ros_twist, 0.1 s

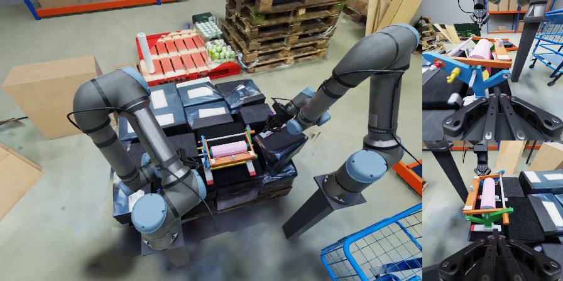R 420 -210 234, -1 66 -75, 100 2 1, 0. L 332 182 132, 0 -86 -50, -100 0 0, 0. Camera -264 245 1146, 59 -12 -79, -22 -98 -1

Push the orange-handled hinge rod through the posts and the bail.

right_twist: {linear: {x: -0.044, y: -0.008, z: -0.040}, angular: {x: 0.15, y: -0.01, z: -0.04}}
right_gripper: {position: 0.000}
left_twist: {linear: {x: 0.000, y: 0.000, z: 0.000}, angular: {x: 0.00, y: 0.00, z: 0.00}}
left_gripper: {position: 0.000}
